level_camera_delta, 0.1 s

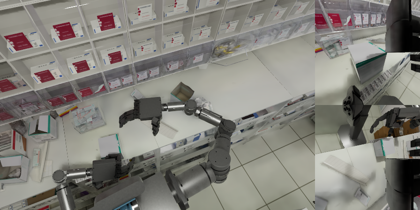R -71 1016 495, -2 99 -14, 75 -7 -65, 162, tips -101 2 163, -212 -170 119, -192 -197 120, -51 -80 42, -35 -101 40. L -296 1189 333, -27 60 75, 81 -28 51, 168, tips -105 4 160, -204 186 112, -182 211 113, -47 84 41, -29 104 41. Camera 1305, 0 85 53, 100 0 0

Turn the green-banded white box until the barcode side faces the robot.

R499497499500500500499t500500500i500500500r500500500l500500500 L511495502500501500500t500500500i501499501m501499501r500500500l500500500
